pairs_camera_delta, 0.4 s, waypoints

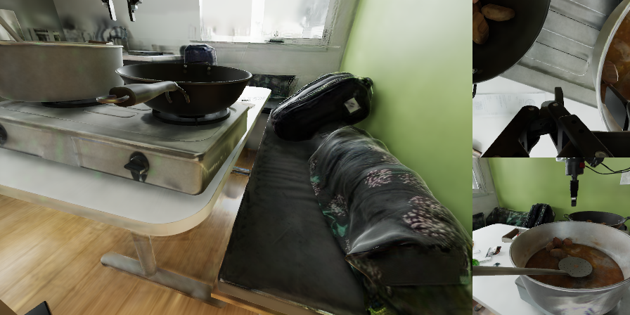R -325 -403 546, -6 87 49, -100 -2 -8, 50. Camera 287, 5 -87 -50

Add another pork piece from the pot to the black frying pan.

position x=-102 y=+17 z=+41 rotation rx=-0.2 ry=+4.1 rz=+1.7 grip=+6
